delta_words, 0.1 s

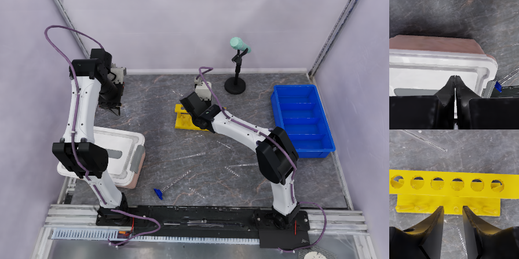R 1 827 567, 5 59 81, 100 1 -6, 25. L -312 720 497, 2 97 24, 100 0 -10, 0. Camera 967, -3 87 50, 100 4 0

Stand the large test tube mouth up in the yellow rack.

R left 9 up 37 away 24 tipnear 4 ccw 13 tipleft 1 open 9 L right 0 tipaway 0
